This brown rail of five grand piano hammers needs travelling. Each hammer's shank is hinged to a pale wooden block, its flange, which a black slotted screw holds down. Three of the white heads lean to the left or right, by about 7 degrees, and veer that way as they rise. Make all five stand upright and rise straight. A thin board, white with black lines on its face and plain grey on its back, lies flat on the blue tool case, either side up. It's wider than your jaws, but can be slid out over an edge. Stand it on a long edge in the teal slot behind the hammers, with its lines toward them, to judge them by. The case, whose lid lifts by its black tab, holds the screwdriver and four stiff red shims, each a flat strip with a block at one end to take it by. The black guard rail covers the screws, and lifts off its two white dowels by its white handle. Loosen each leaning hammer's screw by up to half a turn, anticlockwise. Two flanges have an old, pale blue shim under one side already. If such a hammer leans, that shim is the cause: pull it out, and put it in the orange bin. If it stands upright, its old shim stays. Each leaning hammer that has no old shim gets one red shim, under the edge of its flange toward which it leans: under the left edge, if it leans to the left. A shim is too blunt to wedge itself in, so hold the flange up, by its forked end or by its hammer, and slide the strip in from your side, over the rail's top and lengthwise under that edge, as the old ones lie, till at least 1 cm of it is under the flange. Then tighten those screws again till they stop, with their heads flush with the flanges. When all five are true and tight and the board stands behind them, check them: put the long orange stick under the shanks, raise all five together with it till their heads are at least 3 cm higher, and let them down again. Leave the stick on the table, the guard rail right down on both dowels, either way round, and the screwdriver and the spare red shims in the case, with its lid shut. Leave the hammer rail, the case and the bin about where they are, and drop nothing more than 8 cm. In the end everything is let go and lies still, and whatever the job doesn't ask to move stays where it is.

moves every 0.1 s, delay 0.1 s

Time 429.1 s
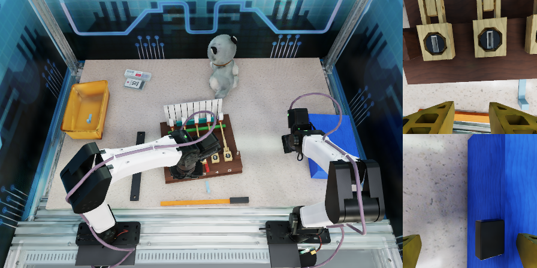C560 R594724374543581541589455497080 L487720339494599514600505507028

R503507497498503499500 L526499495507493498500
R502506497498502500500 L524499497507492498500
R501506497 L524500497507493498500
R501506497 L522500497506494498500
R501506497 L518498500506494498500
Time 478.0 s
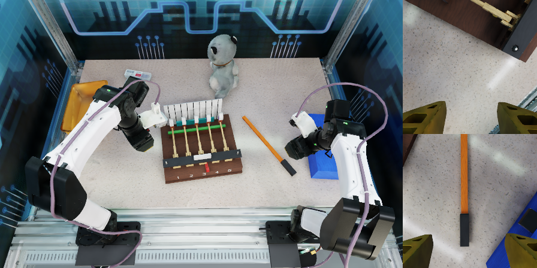C560 R577703360476590536583501555060 L452697359510599507558500419042

hold
hold
hold
hold
hold
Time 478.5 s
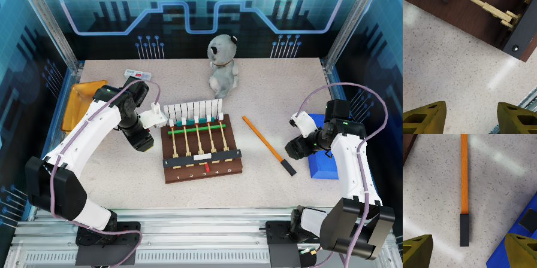C560 R577703360476590536583501555060 L452697359510599507558500419042

done
